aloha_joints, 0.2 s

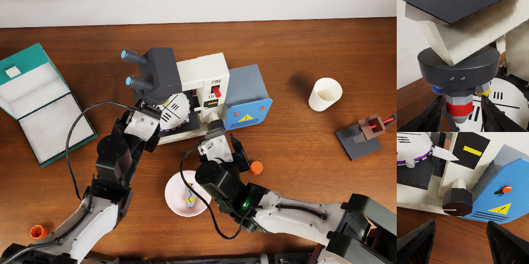R joints 54 92 33 18 46 9, 303 -33 108, 90 2 -45, 19 -93 33, 57. L joints -15 76 21 44 1 20, 366 143 185, 94 -29 -20, -34 -89 -31, 42. Camera 24 44 888, 37 -3 -93, -4 -100 1
[-0.259, 1.322, 0.359, 0.769, 0.013, 0.341, 0.45, 0.949, 1.597, 0.571, 0.312, 0.803, 0.162, 0.61]

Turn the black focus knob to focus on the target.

[-0.259, 1.196, 0.306, 0.688, -0.003, 0.343, 0.46, 0.949, 1.597, 0.571, 0.312, 0.803, 0.162, 0.63]
